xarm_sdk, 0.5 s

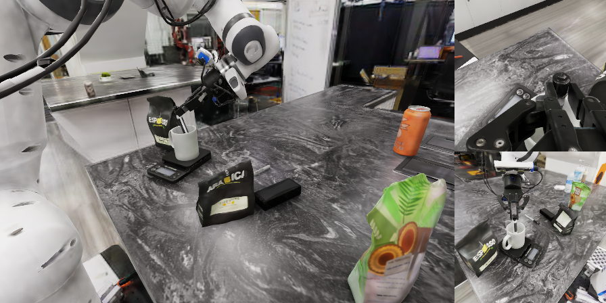R 453 197 185, -59 59 -55, 72 70 -2, 16. Camera 34 -383 390, 65 61 -45, 66 -75 -5
arm.set_servo_cartesian([453.1, 196.8, 185.4, -178.4, -56.6, 132.8])
arm.set_gripper_position(164)

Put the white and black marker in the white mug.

arm.set_servo_cartesian([448.7, 193.4, 147.5, -179.8, -55.1, 134.8])
arm.set_gripper_position(332)
